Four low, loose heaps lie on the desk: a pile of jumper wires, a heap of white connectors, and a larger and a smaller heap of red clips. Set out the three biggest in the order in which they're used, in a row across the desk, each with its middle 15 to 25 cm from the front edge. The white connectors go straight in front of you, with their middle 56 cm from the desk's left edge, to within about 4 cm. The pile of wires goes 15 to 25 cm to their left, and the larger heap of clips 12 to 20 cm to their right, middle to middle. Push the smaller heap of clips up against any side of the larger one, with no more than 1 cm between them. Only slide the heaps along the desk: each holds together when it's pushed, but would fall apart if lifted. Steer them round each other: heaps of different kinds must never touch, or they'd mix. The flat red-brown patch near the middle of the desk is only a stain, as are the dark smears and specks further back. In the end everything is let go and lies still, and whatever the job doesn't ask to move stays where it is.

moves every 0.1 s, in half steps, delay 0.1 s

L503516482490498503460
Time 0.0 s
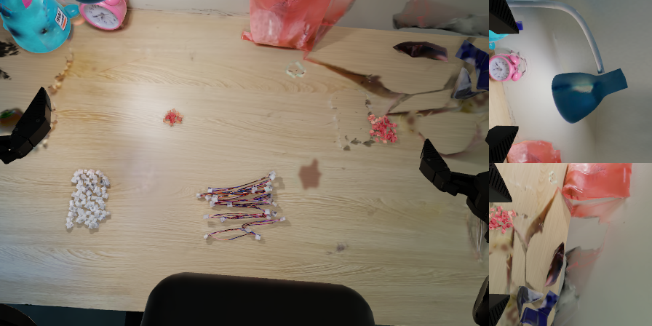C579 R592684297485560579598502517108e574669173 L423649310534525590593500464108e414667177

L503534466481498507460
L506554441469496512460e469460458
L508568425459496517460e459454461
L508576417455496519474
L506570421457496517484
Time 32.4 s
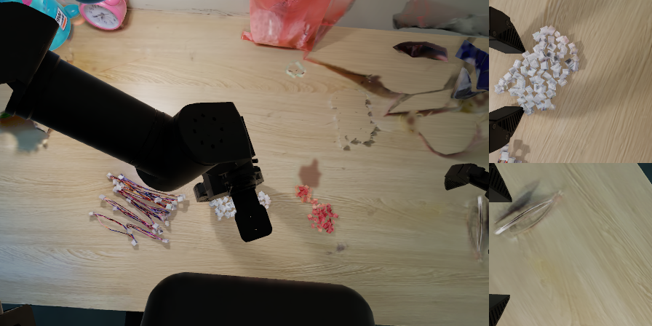C579 R609706266500600500420500560108e632592203 L497717275500600500405500470069e427606286

L500502496
L500502496
L500502496
L500502496
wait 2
L495490508
L492478521
L490458525
L496448522
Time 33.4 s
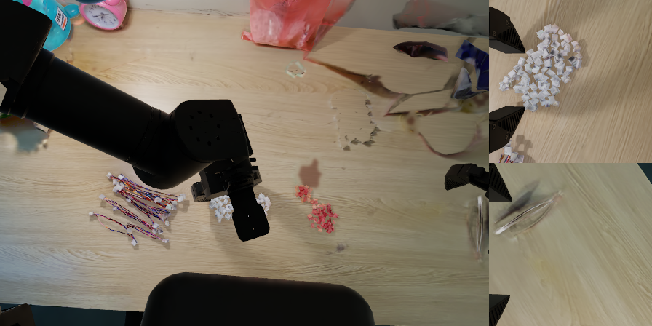C579 R609706266500600500420500560108e632592203 L495715275500600499404500470070e425604286

L473452512502500500539
L446462508502500500539
L408462509502500500531
L386456509500500500514
L372460508
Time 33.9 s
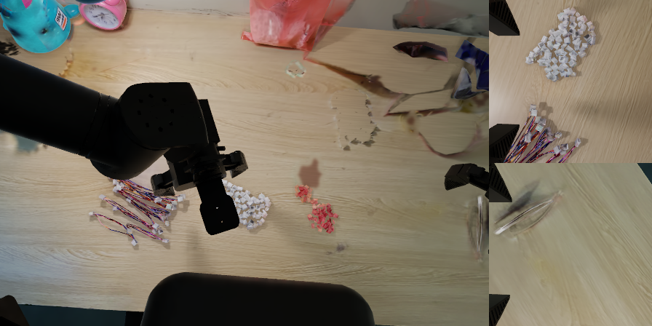C579 R609706266500600500420500560108e632592203 L481705277500600499404500471107e410597280

L372466508
L370476506
L370482508
L368490506
L368496510
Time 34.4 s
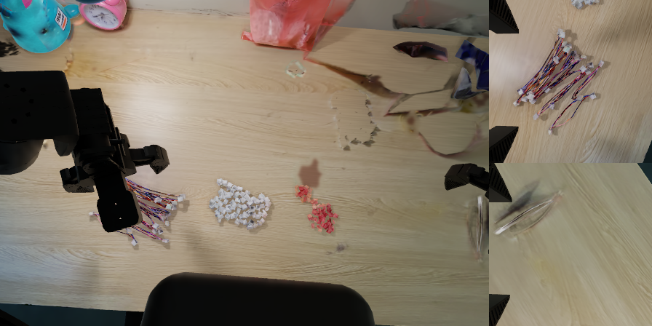C579 R609706266500600500420500560108e632592203 L448699277500600499404499472108e381594256

L382504511
L397508512
L425508512
L447508512
L471502510
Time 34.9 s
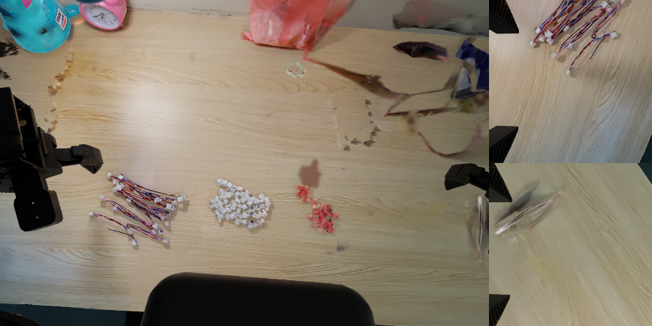C579 R609706266500600500420500560108e632592203 L423701278500600499404499471108e367608231

L489498509
L497496508
L499496508
L499496508
L498496506
L498498504
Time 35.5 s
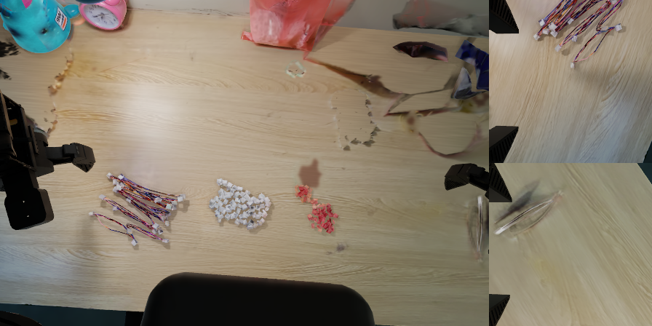C579 R609706266500600500420500560108e632592203 L420701278500600499404500470108e367611229

hold
hold
hold
hold
hold
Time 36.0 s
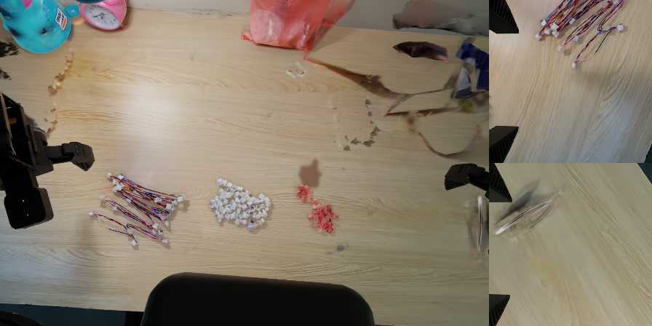C579 R609706266500600500420500560108e632592203 L420701279500600499405500470108e367611229

hold
hold
hold
hold
hold
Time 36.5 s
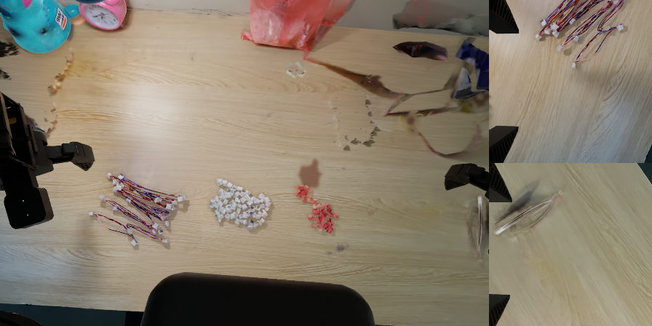C579 R609706266500600500420500560108e632592203 L420701279500600499405500470108e367611229

hold
hold
hold
hold
hold
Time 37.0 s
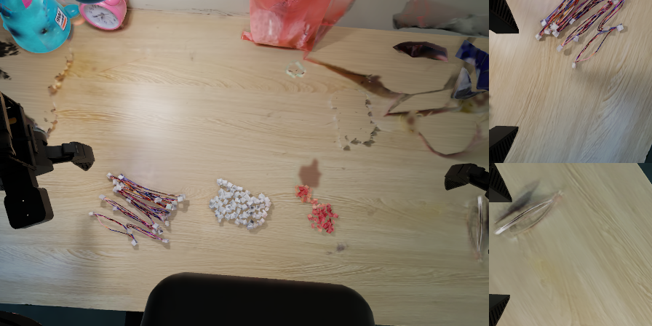C579 R609706266500600500420500560108e632592203 L420701279500600499405500470108e367611229

done
